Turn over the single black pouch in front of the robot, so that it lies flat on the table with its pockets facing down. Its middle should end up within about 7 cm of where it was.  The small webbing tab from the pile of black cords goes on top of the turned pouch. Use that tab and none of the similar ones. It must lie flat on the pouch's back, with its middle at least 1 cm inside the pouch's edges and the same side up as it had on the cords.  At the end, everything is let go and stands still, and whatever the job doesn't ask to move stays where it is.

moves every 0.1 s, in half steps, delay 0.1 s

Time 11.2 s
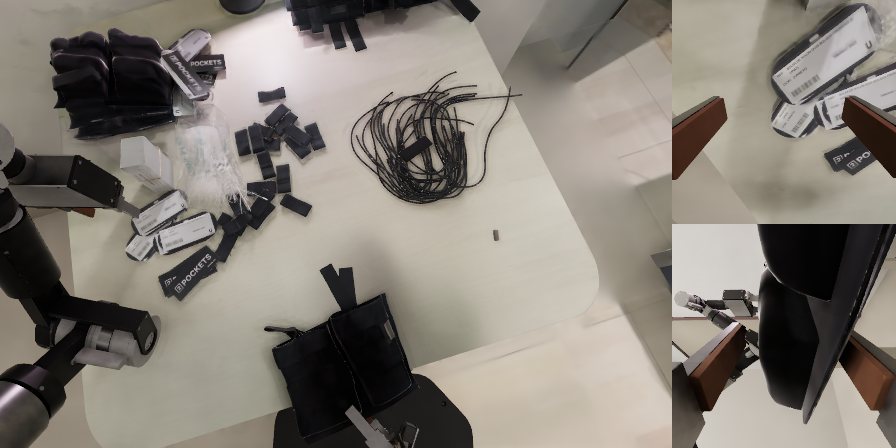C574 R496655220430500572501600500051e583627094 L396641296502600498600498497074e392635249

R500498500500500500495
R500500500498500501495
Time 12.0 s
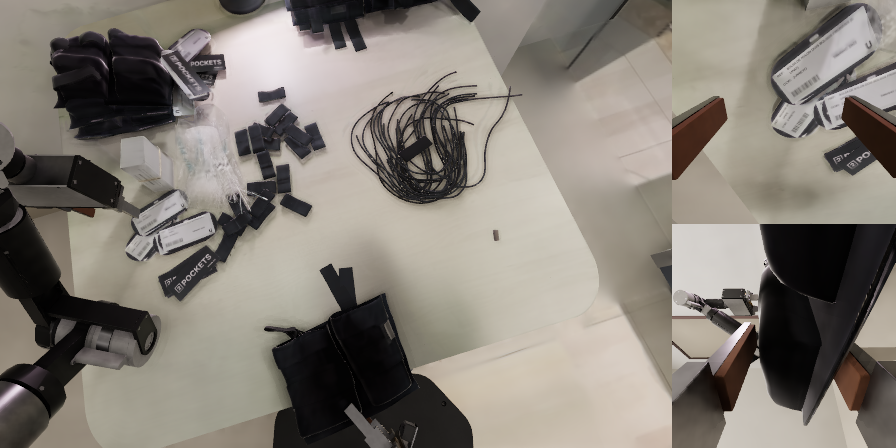C574 R496655220430500572500600500037e584628094 L396641296502600498600498497074e392635249

R500500500500500500495
R500500500500500500495
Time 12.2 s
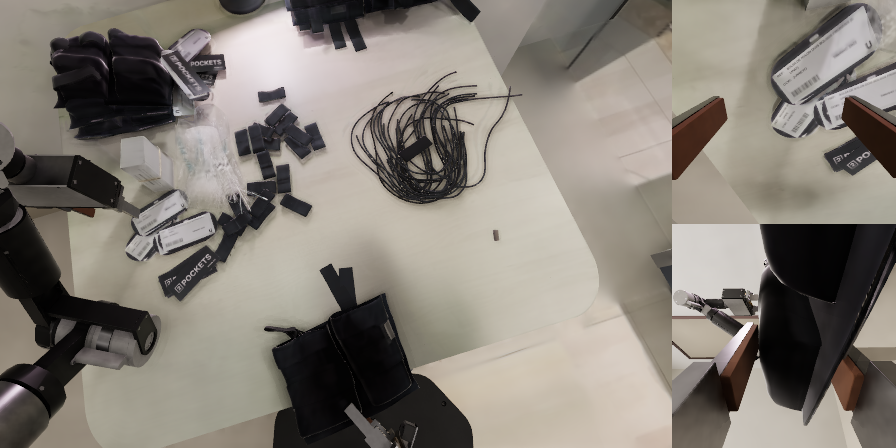C574 R496655220430500572500600500034e584628094 L396641296502600498600498497074e392635249

R500500500500500500495
R500500500500500500495
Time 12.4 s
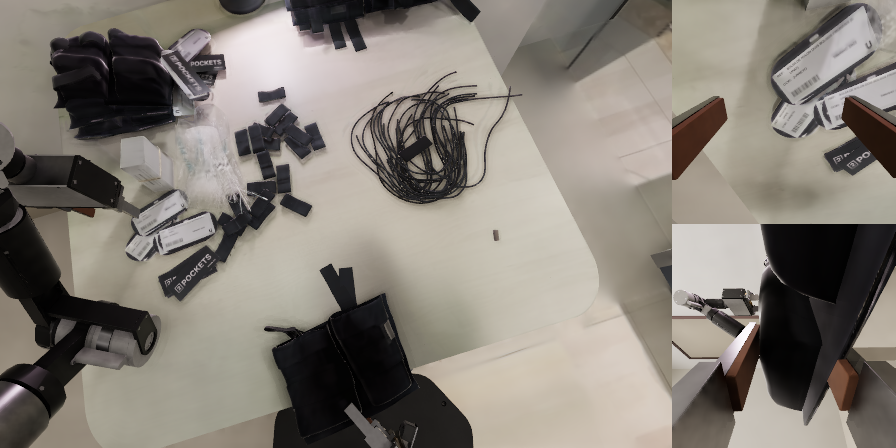C574 R496655220430500572500600500032e584628094 L396641296502600498600498497074e392635249

R500500500500500500495
R500500500500500500495
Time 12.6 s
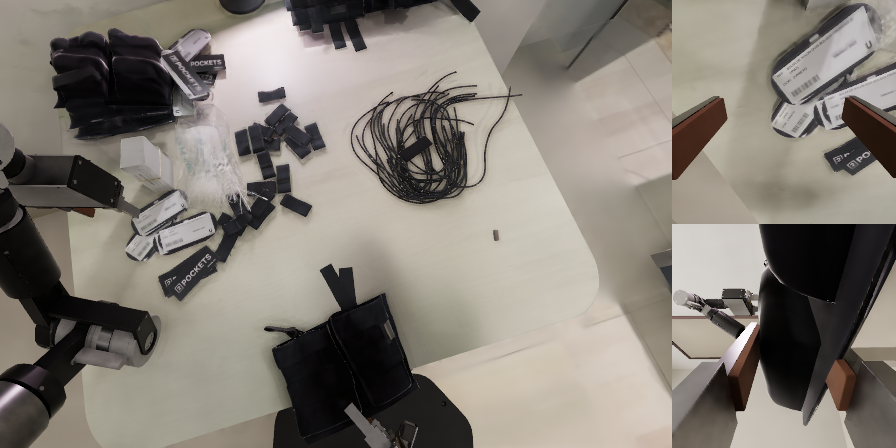C574 R496655220430500572500600500030e584628094 L396641296502600498600498497074e392635249

R500500500500500500508
hold
